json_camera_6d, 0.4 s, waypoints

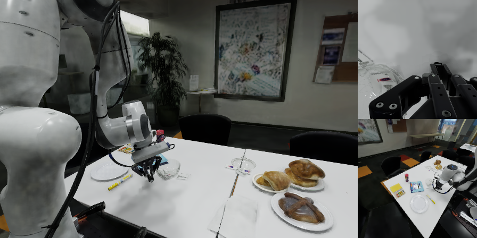R -124 258 837, 16 93 32, -89 28 -35, 14. Camera 529, -3 -96 -28
{"arm": {"position": [-0.124, 0.258, 0.837], "rotation": [0.419, 0.224, -0.880, -0.893, 0.277, -0.355], "gripper": 0.014}}

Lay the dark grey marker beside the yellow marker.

{"arm": {"position": [-0.187, 0.255, 0.816], "rotation": [-0.035, 0.275, -0.961, -0.994, 0.087, 0.061], "gripper": 0.000}}
